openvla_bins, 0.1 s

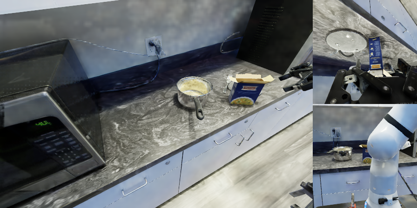R 547 -86 551, -59 35 73, -43 62 -65, 87. Camera 469, -8 -74 -66

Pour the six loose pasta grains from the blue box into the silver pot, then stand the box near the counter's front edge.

127 130 130 129 121 127 255
